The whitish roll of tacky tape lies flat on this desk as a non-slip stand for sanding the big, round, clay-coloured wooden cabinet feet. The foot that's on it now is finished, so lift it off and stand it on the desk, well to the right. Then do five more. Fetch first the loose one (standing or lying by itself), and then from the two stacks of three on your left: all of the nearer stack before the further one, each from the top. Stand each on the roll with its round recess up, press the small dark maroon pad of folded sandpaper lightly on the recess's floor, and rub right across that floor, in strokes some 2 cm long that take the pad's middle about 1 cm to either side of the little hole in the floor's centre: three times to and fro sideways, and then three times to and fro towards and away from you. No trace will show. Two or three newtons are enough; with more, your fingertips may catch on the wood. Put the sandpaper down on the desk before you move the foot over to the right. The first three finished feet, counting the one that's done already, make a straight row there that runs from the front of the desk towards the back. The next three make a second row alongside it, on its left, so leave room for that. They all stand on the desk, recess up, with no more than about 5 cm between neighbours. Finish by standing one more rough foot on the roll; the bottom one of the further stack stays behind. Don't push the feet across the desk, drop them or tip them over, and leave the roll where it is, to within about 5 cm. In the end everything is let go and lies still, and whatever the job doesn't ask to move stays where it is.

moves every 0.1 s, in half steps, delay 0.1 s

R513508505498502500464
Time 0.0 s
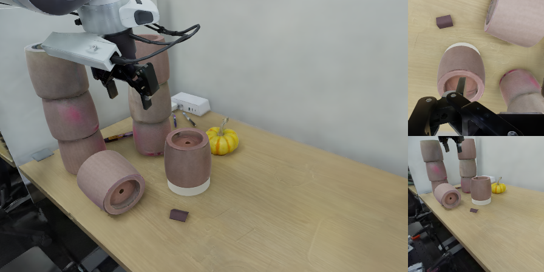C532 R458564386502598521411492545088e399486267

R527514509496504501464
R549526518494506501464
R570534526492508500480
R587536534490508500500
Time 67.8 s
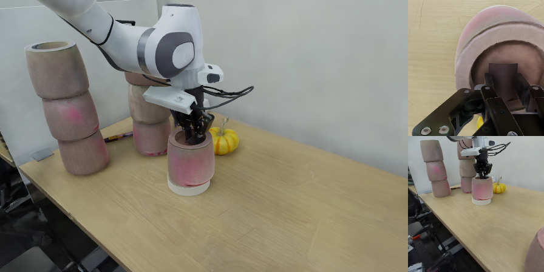C532 R491604411505600505419501559031e429488316

R454508452
R464508466
R475508481
R493508505
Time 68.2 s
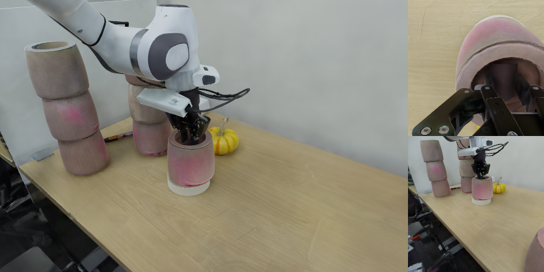C532 R489603407505600505419501558031e427487313

R506506522
R515508536
R525508548
R527512550
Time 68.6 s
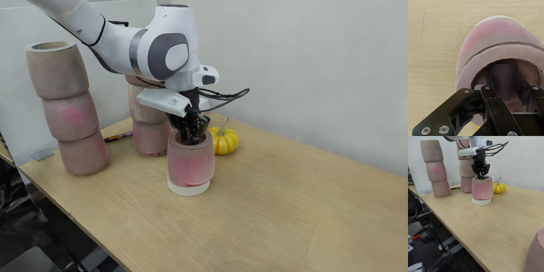C532 R489603408505600505419501558031e428487314

R525514548
R512512531
R502510519
R490508500
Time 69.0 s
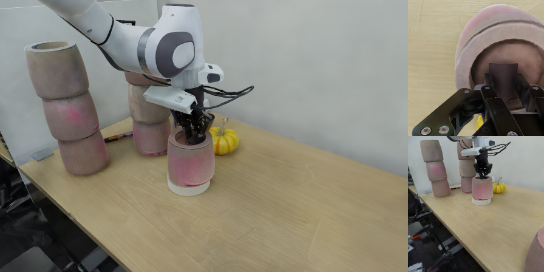C532 R492604411505600505419501559031e430488316

R478506486
R469506471
R459504459
R454504454
R454504452
R465504469
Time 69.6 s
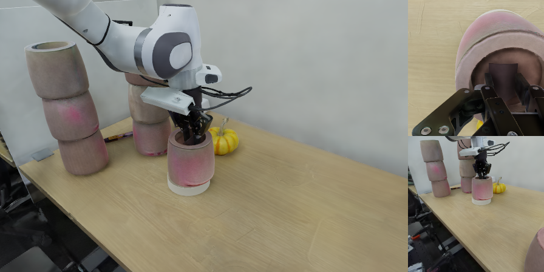C532 R490603410505600505419501559031e429488315

R478504486
R495504507
R504508521
R507510524
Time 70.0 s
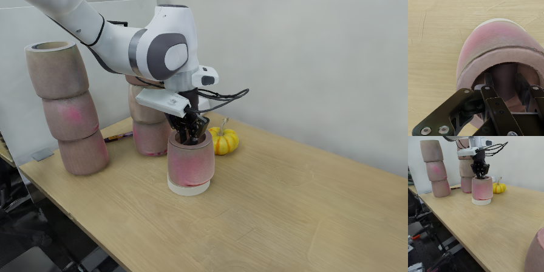C532 R488604407505600504419501558031e427487313

R512514533
R517514538
R518514540
R520512541
R519512538
